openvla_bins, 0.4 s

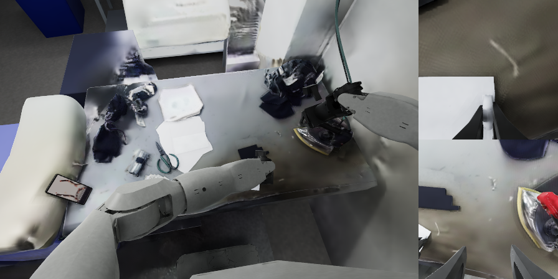R 366 -70 772, -11 21 97, 93 -33 18, 44. L 215 172 900, 16 36 92, 98 5 -19, 9. Base. Head -8 61. Camera 886, 0 -48 -88

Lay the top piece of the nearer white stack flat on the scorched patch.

128 128 128 128 128 128 126 131 128 124 127 131 128 128 128 128 128 128 128
